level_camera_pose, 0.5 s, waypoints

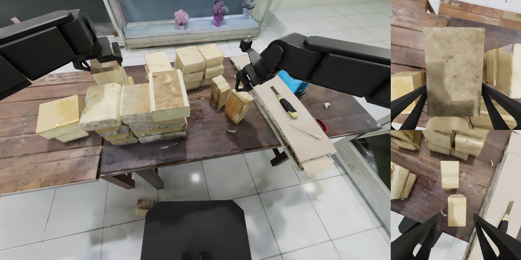R 184 362 400, -21 93 31, 83 0 56, 70. L -319 351 471, -13 93 34, 94 0 35, 99. Base. Camera 545, 2 86 51, 100 -2 0
R546591350479593531583500556070 L420588368487593534594500535099 B500500500

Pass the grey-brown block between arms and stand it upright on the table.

L420592368487593534594500535100
